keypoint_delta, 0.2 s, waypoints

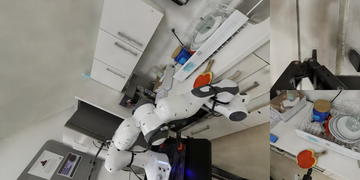R 89 669 755, 36 28 89, 12 -96 25, 62. Camera 542, -29 15 94, 46 89 0

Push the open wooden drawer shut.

R499497501498494503496502499
